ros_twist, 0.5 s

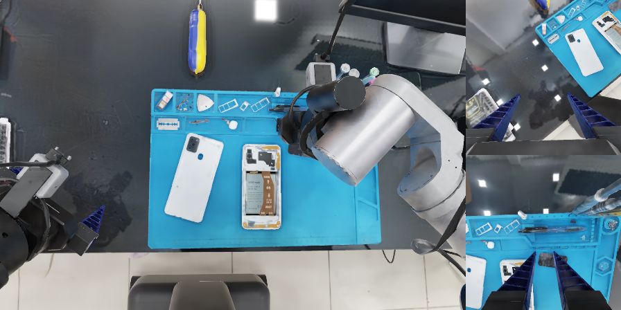R 420 -191 32, 23 0 -97, 1 -100 0, 36. L 301 202 83, 42 -31 -85, -58 -81 0, 103. Camera 301 11 693, 10 -11 -99, 1 -99 11

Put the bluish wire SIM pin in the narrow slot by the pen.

right_twist: {linear: {x: -0.034, y: 0.002, z: 0.017}, angular: {x: 0.00, y: -0.32, z: 0.00}}
right_gripper: {position: 0.037}
left_twist: {linear: {x: 0.000, y: 0.000, z: 0.000}, angular: {x: 0.00, y: 0.00, z: 0.00}}
left_gripper: {position: 0.103}
